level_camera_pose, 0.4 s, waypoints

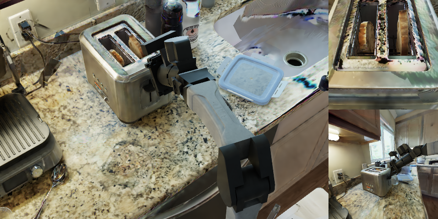R -23 863 800, -48 55 68, 82 1 58, 0. Camera 1025, 0 77 64, 100 0 0
R494716450452555568582501558000

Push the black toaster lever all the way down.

R494717450452555569582499558000
